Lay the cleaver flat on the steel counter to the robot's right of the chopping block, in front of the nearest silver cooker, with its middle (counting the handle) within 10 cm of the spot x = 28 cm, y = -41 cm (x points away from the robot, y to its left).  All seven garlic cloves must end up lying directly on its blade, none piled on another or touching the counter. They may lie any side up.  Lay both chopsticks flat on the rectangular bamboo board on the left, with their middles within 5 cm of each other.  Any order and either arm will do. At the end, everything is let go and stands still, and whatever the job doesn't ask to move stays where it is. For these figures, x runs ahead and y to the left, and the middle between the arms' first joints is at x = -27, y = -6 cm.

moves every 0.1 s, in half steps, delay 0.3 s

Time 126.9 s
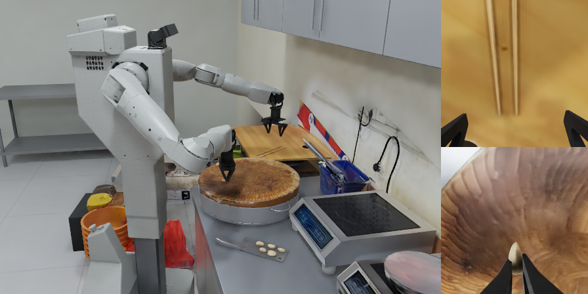C520 R506693667499600501491499600010e470626565 L578685814499600497432502573089e473603822

R526500423498506498491
R528500423498506498491e460488462
R530500422500508498491e460490464
R526506425500508500491
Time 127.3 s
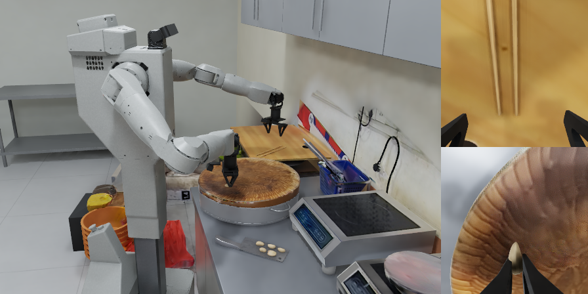C520 R510694654499600501494499600010e463622557 L578685814499600497432502573089e473603822

R518516422498508502491
R520516424498508500491
R522518425500506500491
R524520425500506500491
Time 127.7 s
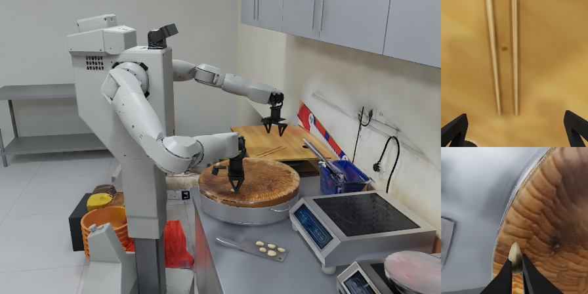C520 R516693640500600501499499600010e457619550 L578685814499600497432502573089e473603822

R522524425498508500491
R521528427498508500491
R521530429500506500491
R521534429498506500491
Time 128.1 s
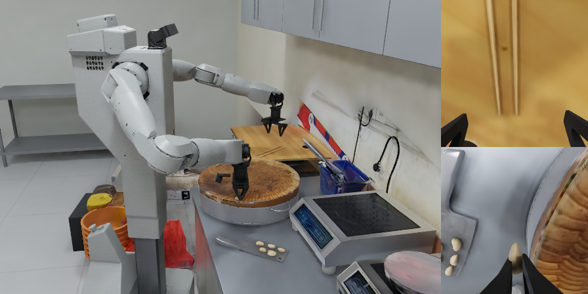C520 R521697625500600501504499600010e451617545 L578685814499600497432502573089e473603822

R521536429498506500491
R519538434
R517538436500504500491
R517540434
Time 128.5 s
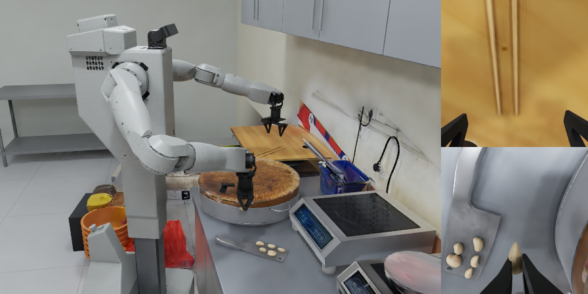C520 R525703614500600501508499600010e448616543 L578685814499600497432502573089e473603822

R517540434
R516546438
R514550444
R506536465e510496503
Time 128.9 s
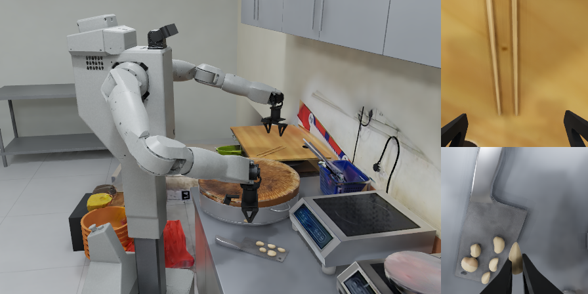C520 R529710602501600502509498600010e446617543 L578685814499600497432502573089e473603822

R502534478e513496505
R509532485
R519528486
R509522489
